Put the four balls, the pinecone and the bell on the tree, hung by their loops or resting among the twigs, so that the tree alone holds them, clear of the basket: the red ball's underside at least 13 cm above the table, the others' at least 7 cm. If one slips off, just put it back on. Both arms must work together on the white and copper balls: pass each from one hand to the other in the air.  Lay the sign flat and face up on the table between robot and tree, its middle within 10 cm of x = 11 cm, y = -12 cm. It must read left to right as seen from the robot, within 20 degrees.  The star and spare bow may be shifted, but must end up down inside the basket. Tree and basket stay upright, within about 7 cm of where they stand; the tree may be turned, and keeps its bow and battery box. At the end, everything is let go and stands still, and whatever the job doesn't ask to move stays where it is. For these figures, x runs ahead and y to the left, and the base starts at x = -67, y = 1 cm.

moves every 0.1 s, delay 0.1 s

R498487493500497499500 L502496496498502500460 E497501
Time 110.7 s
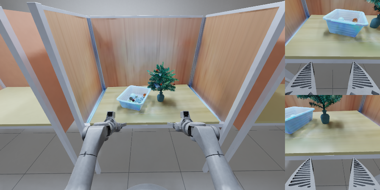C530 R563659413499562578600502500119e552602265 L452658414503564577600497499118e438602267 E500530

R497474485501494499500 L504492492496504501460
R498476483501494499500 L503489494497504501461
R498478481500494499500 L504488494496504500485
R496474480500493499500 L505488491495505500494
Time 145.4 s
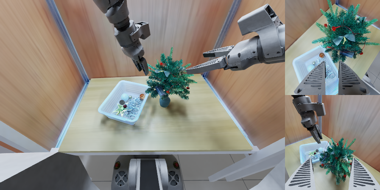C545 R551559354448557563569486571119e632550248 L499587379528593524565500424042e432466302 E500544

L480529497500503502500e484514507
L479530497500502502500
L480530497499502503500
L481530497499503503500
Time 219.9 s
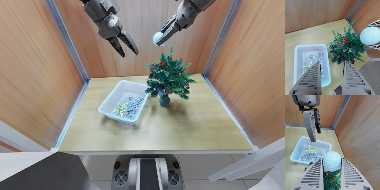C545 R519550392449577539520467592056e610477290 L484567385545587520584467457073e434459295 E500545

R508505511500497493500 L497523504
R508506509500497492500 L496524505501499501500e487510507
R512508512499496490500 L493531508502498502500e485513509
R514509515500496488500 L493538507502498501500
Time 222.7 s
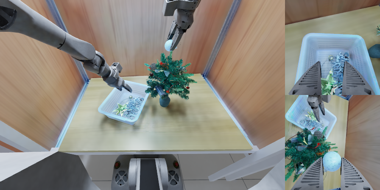C545 R536564409485594531486467593056e588477307 L469641402529588538592486463073e427498319 E500545

L500511501
L500509500
L500507500
L500506501501500501500
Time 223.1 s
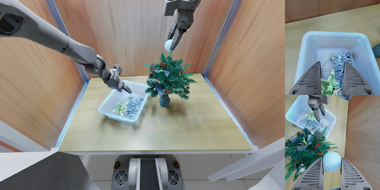C545 R536564409485594531486467593056e588477307 L468645402528588539592487463073e428501320 E500545

L500506501
L500506500
L500506500
L501503500
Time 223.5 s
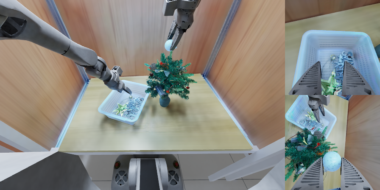C545 R536564409485594531486467593056e588477307 L468647403527588540592488464073e428502321 E500545

L502502500
L502501500
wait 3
R501513500
R501523499
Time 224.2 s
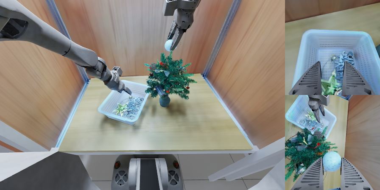C545 R536564409485594532486466593056e588477307 L468647403527588540592488464073e429503321 E500545

R500525497498500500500
R500523498
R500520499
R499518499
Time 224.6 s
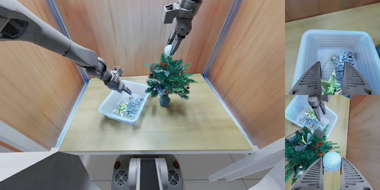C545 R537572409486594531486467593056e589480309 L468647403527588540592488463073e429503321 E500545

R499515498
R500512498
R500511499
R500510499
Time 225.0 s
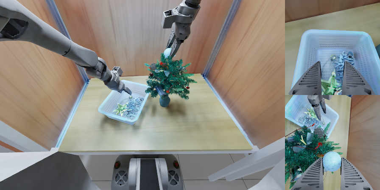C545 R536576409486594531485467593056e589481309 L468647403527588540592488463073e429503321 E500545

R500510499
R500510499
R500510498
R500508498
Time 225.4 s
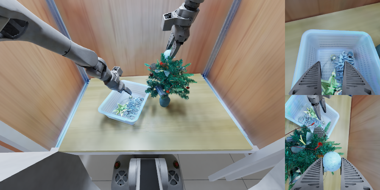C545 R536578409486594531485467593056e589482310 L468647403527588540592488463073e429503321 E500545

R500506499e504506502
R500505499e504506501
R499504497
R498503497
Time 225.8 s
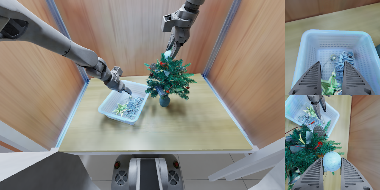C545 R537579409486594531486467593056e590483310 L468647403527588540592488463073e429503321 E500545

R498503498
R498502499
R499501499
hold
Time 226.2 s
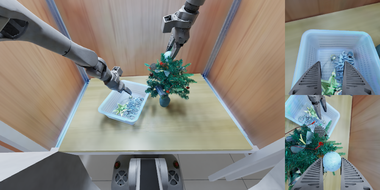C545 R537580409486594531486467593056e590483310 L468647403527588540592488463073e429504321 E500545

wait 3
R500500500500500500514 L505513504500499500471
R500500500500500500513 L511526509500499500471
R500500500500500500509 L511526507499500500488
L510528507
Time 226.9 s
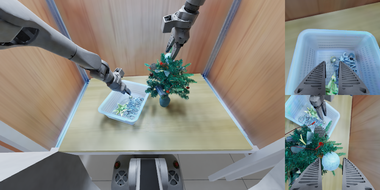C545 R537580409486594530486468593067e590483310 L470653406527588540592489464042e432509323 E500545

L510531510
L507524504
R501489496 L506519501
R503480493 L505516504
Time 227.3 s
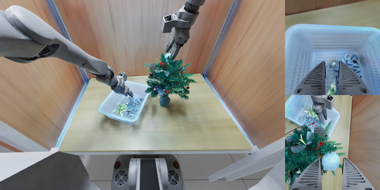C545 R537580408486594530486468594067e590483310 L473662410527588540592489463043e438518325 E500545

R503477496 L505514503
R503479497 L503508499
R502482496 L502503498
R502485497
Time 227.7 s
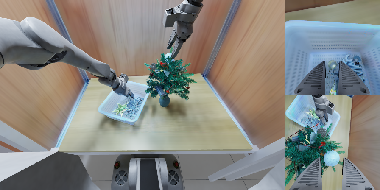C545 R538573406486594530485468594067e591480308 L475666411527588540592489463043e441523325 E500545

R502488498
R502490498
R501491498
R501492499
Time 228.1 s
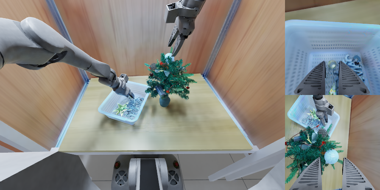C545 R538569405486594530485468593067e592478306 L475666411527588540592488463043e441523325 E500545

R502492499
R501492499
R501492499
R501494499
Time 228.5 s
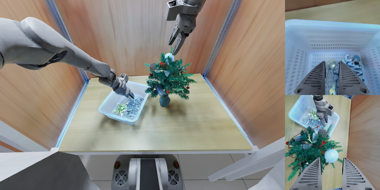C545 R539567404486594530485468594067e592477305 L475666411527588540592488464043e441523325 E500545

R501496500
R500498500
hold
R500498500
R500498500
hold
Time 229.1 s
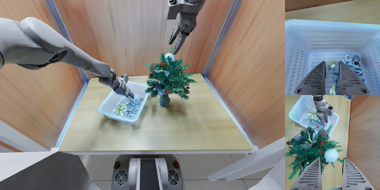C545 R539566404486594530485468593067e592477305 L475666411527588540592488464043e441523325 E500545

hold
hold
hold
L500500500501500500475
L500500500501500500475
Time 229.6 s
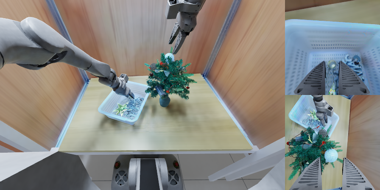C545 R538566404485594530485468593067e592477305 L475666411527588540592488464036e441523325 E500545

L499500501500500500489
L498500501500500500494
L500500500500500500494
L501500499500500500494
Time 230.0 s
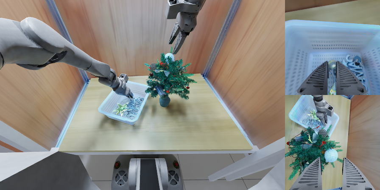C545 R539566404485594530486468593067e592477305 L475666411527588540592488464025e441523325 E500545

L500500500500500500504
hold
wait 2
R513495494 L497486496
R526490488 L494473492
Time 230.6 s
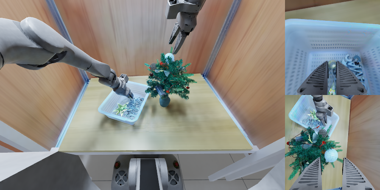C545 R539566404486594530486468594067e593476304 L475666410527588539592488464025e441522325 E500545

R524488489 L493471495
R524486490 L492469496
R528486487 L492467493
R531484486 L492463493
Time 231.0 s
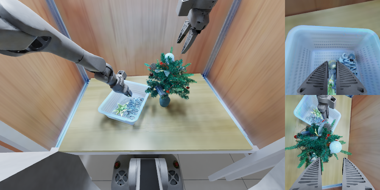C545 R550562398486594530486468594067e600474298 L473655406527588539592488464025e435511324 E500545

R518489492 L494475496
R518489493e515503487 L497475496502503501500
R525489489e519504483 L499470491502505503500
R528486487 L501463492502505503500
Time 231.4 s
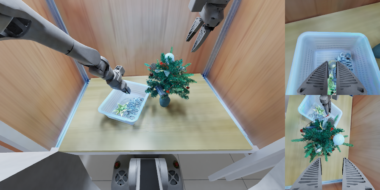C545 R559558394486594530486468594067e607474291 L472645403527588540592489461025e430501321 E500545

R526487489 L505462493502507503500
R522487491 L507462492503509504500
R521489491 L509463492504510504500
R512493495 L510464492503510504500
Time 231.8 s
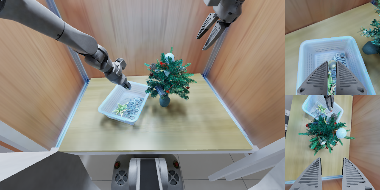C545 R569554389485594530486468594067e612475285 L475631399528588540587495451025e428489316 E500545

R504496499 L510464492503509505500
L511464491503509505500e497475485
L513465491504510504500e497477485
L512466491503509504500
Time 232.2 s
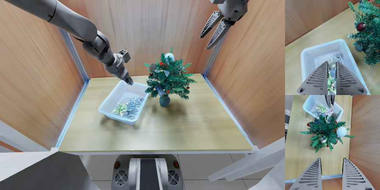C545 R571553388485594530486468594067e614475283 L479617395527588540580502440025e429479311 E500545

L513466491503509505500
L516466492503510505500
L518467491503510504500
L518468491504510504500
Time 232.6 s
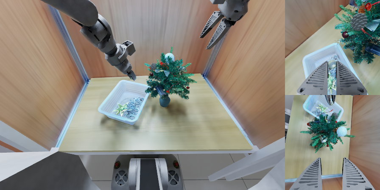C545 R571553388485594530486468594067e614475283 L485604392527588540571509430025e431470305 E500545

L519469491504510505500
L521469491503510505500
Re498496498 L521470491503510505500
Re498495498 L522472492503510505500
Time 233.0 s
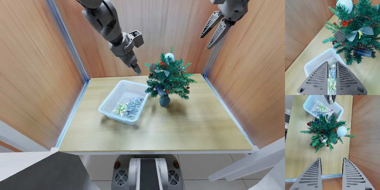C545 R572553388486594530486468594067e614475283 L494592389528587540560516422025e435462299 E500545

R498499501 L523474492503510505500
L523475493503510505500
L524475494503510505500
L526476495504509505500
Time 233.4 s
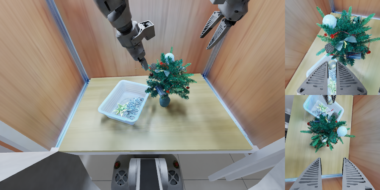C545 R572553388486594530485468593067e613474282 L504582385528588539547523415025e441457295 E500545

L526477495504509504500
L525480495503509504500e514494493
L521483497503507504500
L516488498502506504500
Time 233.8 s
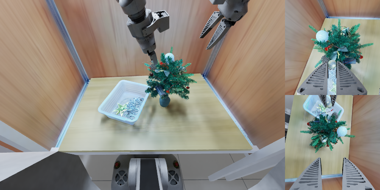C545 R572553388486594530486468594067e613474282 L515573383529587539535529411025e447454291 E500545

L513490498501505503500
L507493499501503502500
L506495499501502501500
L507494499501502501500
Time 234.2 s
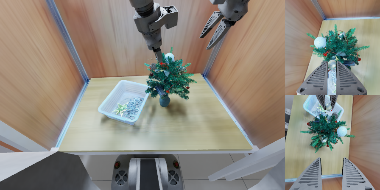C545 R572553388486594530486468594067e613474282 L520570382528588539528531409025e451453290 E500545

L507494499501502502500
L505495500501502502500
L505496500
L504496499501502501500
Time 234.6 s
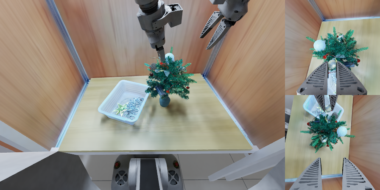C545 R572553388486594530486468594067e613474282 L523568382528588539525533409025e454453289 E500545

L504496499
L504496499501502501500
L504497499
L502498500
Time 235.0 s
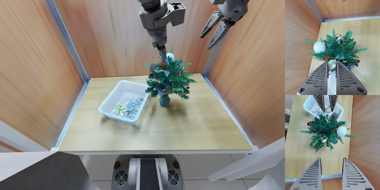C545 R572553388486594530486468594067e613474282 L524567381528587539523534409025e455453289 E500545

hold
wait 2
L504512505
L508523511
L508525510
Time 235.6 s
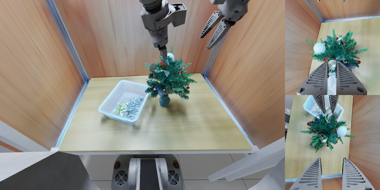C545 R572553388486594530486468594067e613474282 L526569383528587540523534409025e456454290 E500545

L506523508
L505520508
L504518507
L503514506
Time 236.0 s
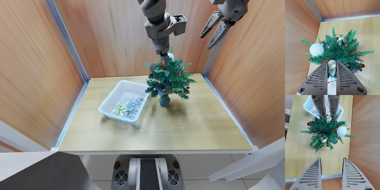C545 R572553388486594530486468594067e613474282 L529577386528587540523534409025e459458295 E500545

L502511505
L502509504
L501508504
L501507503
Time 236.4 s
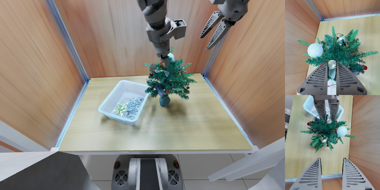C545 R572553388486594530486468594067e613474282 L530581388528587539522534409025e461461298 E500545

L501507503
L501507503
L500507503
L500505503
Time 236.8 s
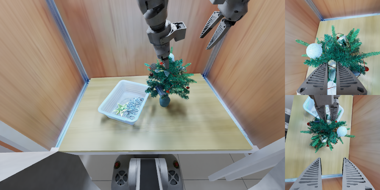C545 R572553388486594530486468594067e613474282 L531583388528587539522534409025e462462299 E500545

L500503502
L500502502
L499502501
L499502501
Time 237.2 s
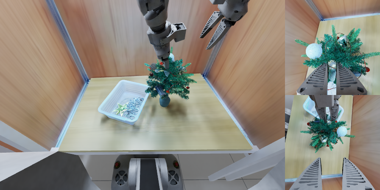C545 R572553388486594530486468594067e613474282 L531584389528587539523534409025e462462299 E500545

L499502501
L499502501
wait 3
L500500500500500501514
L500500500500500501512
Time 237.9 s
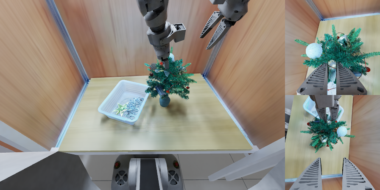C545 R572553388486594530486468594067e613474282 L531584389528587540523534409027e462463300 E500545

L499500500499500500508
hold
hold
hold
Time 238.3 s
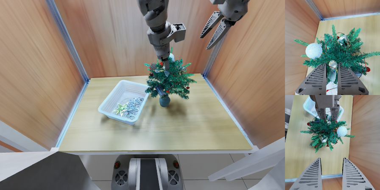C545 R572553388486594530486468594067e613474282 L531584389528588539522534409035e462463299 E500545

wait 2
L496488494
L492476489
L483466484500498500500
L475462480499495499500
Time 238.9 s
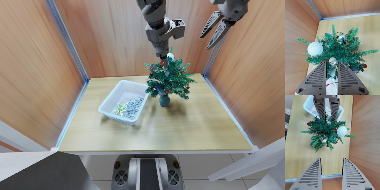C545 R572553388486594530486468594067e613474282 L527579386527588539523533408035e460460297 E500545

L470481486499492498500
L469501494498490497500
L467512496497489497500
L480507497498492498500
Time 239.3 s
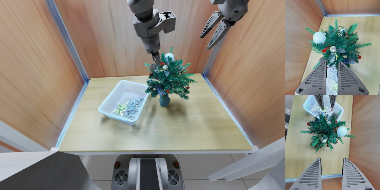C545 R572553388486594530486468594067e613474282 L515575381525589539534530411035e451454291 E500545

L483511499499493498500
L477518501498491497500
L473523500497489497500
L484515499498492497500
